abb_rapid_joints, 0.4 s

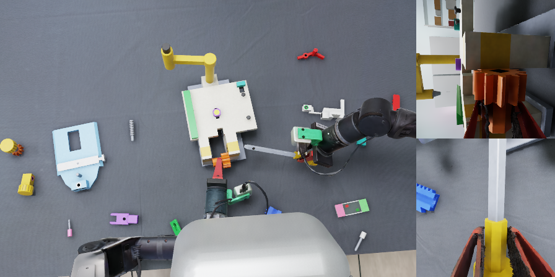R joints 23 122 -61 6 -59 -23, 347 -218 112, -11 50 -86, 96 -17 -22, 18. L joints 24 165 -64 141 87 6, 357 1 65, 95 -18 -24, -25 -2 -97, 22. Camera 169 47 1035, 26 -3 -97, -10 -99 0
T_ROB_R: MoveAbsJ [23.3,122.0,-61.2,5.6,-58.7,-22.8], vmax, fine, tool0;
T_ROB_R: g_MoveTo 17.7;
T_ROB_L: MoveAbsJ [23.8,164.8,-64.1,141.5,87.3,6.4], vmax, fine, tool0;
T_ROB_L: g_MoveTo 21.7;

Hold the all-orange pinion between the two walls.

T_ROB_R: g_MoveTo 0.0;
T_ROB_L: MoveAbsJ [23.3,164.7,-64.2,140.9,87.0,6.1], vmax, fine, tool0;
T_ROB_L: g_MoveTo 0.0;
